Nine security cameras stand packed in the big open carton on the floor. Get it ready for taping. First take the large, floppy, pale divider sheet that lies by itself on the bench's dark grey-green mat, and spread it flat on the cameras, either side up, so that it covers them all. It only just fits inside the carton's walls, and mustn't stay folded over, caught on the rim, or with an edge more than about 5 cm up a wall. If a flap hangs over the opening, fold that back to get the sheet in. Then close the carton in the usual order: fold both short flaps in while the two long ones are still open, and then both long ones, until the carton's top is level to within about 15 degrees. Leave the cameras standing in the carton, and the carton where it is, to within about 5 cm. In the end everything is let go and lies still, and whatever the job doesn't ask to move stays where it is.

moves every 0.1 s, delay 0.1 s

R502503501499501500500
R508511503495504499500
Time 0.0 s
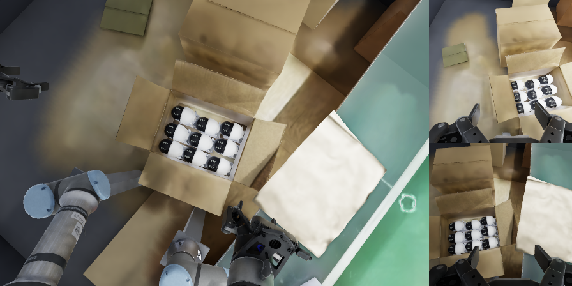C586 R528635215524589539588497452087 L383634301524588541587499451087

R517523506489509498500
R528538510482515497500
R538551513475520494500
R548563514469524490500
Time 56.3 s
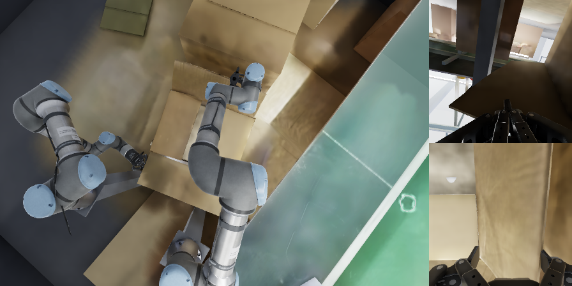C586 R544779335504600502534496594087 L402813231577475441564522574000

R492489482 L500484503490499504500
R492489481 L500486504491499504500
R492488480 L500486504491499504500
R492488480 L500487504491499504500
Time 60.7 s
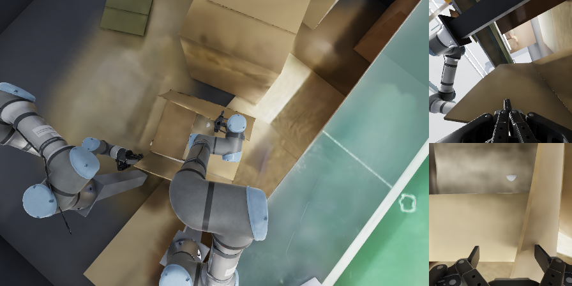C586 R525785282503600500534499594087 L406790243593478472531590532000

R496521487 L502495508492498506500
R496522487 L502495508492498506500
R496522487 L503496508492498506500
R496521488 L502496508493498506500
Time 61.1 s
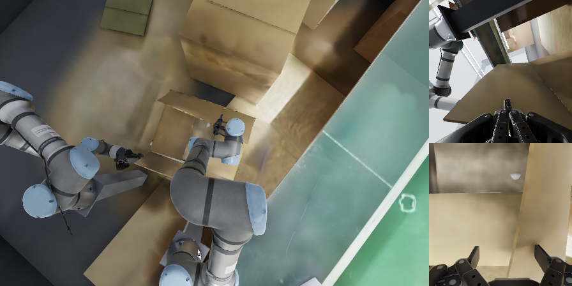C586 R524789279503600500534499594087 L407789245595481474526593526000

R496521489 L502496509493498506500
R496522490 L502496509492498506500
R497523491 L503496510492498507500
R497524491 L503496510492498507500
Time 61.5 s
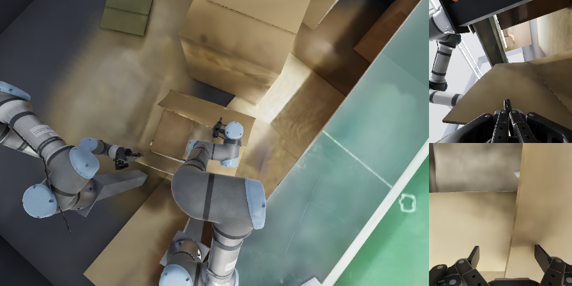C586 R523794276503600500534499594087 L407789247596484476521595521000

R497524491 L503496510492498507500
R497524492 L503496510491498507500
R498520493 L502497508493498505500
R498520494 L503497511491498507500
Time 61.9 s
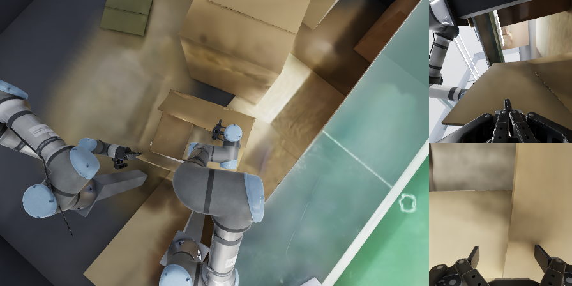C586 R523799275503600500534499594087 L408788249597487479516598515000

R498520494 L504497513489498508500
R498522493 L506496516487497511500
R499518495 L505497514489498509500
R499513497 L506497516488498511500
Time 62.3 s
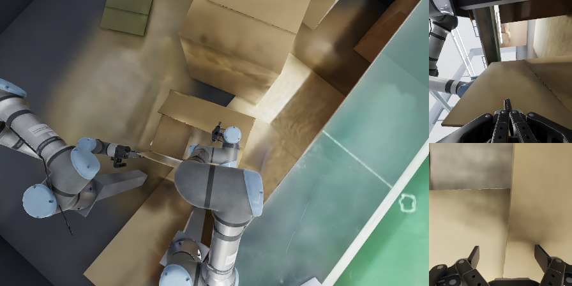C586 R522805273503600500534499594087 L409787252598492482509599506000

R499508498 L506498518488498512500
R499504499 L507498520487498513500
R500497500 L508499522487498515500
R500491500 L508500523487499515500
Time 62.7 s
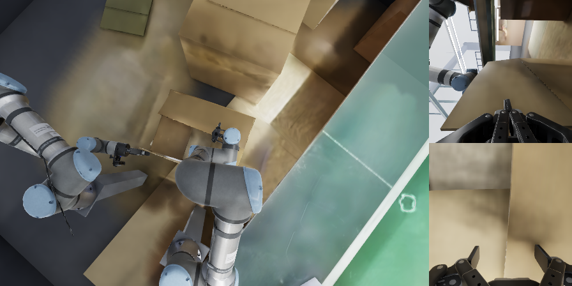C586 R522807272503600500534499594087 L410787255599499483501600497000

R500486500 L508501524487499516500
R500485500 L507501520489500513500
R501482502 L507502518490500512500
R501480504 L506503516492499511500
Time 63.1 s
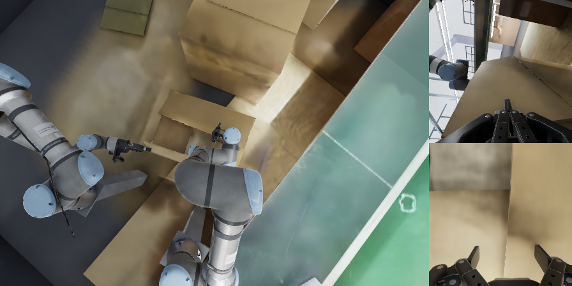C586 R522805272503600500534499594087 L412787261598510484487598484000

R502478506 L506503516492499510500
R502476507 L506504515493499510500
R503475507 L506504515493499510500
R503480506 L504503512494499508500
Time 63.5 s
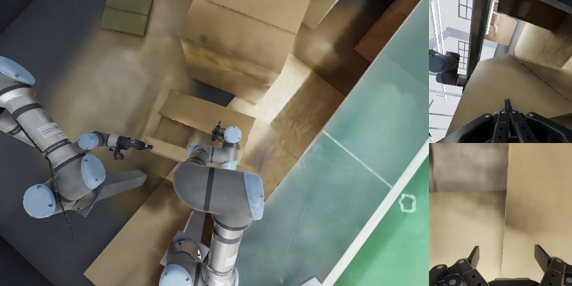C586 R522800273503600500534499594087 L414788265597518483479595477000

R504482509 L504503512494499508500
R506484512 L504504511495499508500
R507485516 L504505512495499508500
R508485519 L505506512495499508500
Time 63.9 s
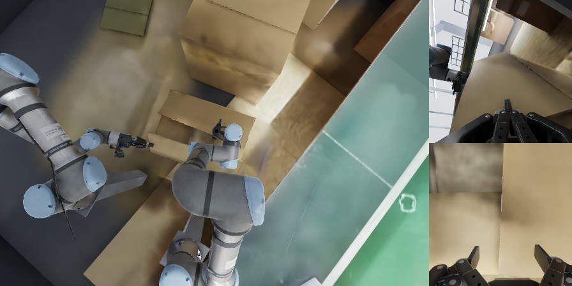C586 R523796275503600499534500594087 L415789267596524483472592472000

R508485520 L505506513494499509500
R508486521 L505506513494499509500
R507488517 L504505511495499507500
R507488517 L504507512495500507500
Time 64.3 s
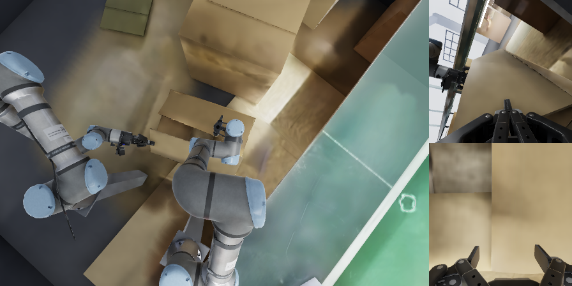C586 R525794280503600499534500594087 L416791270594530482466588468000

R507488518 L505510513495500508500
R508487519 L505513515495501509500
R508486520 L506515517494501510500
R508486521 L507515518494501510500
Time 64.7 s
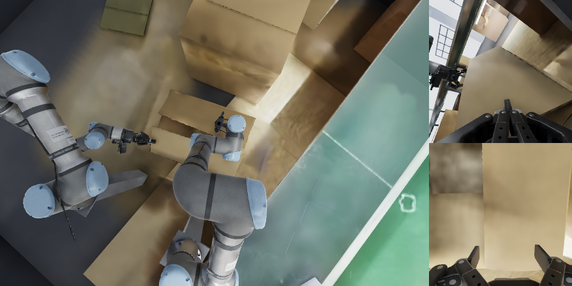C586 R526791284503600499534500594087 L417794273592535481460584463000

R507487518 L506513516495501509500
R507488516 L506513516495501509500
R506490514 L506513516496501509500
R506490512 L506515516496501510500
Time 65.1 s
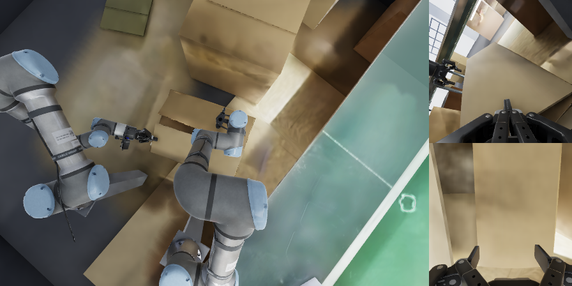C586 R528789288503600499534500594087 L418797276589540478454579460000

R505491512 L506516517495502510500
R505491512 L506516517495502511500
R504492510 L505513514496502509500
R503494507 L505512515496502509500
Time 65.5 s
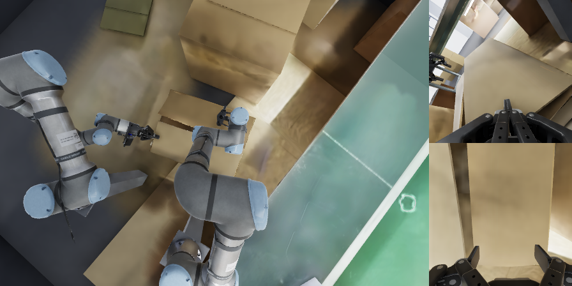C586 R529788291503600500534500594087 L419801280585546475447574457000

R502495504 L506512515496502510500
R502496502 L505510514497502509500
R502497501 L504507511498501507500
R502497501 L503504507499501504500
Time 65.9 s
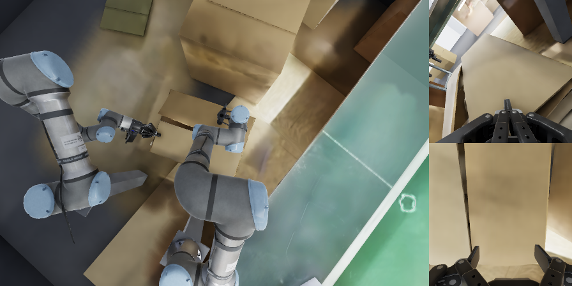C586 R529787292503600500534500594087 L421804283580553472440567455000

R501497501 L500496505
R501498501 L498489504
L497484503
L495480503500500500540
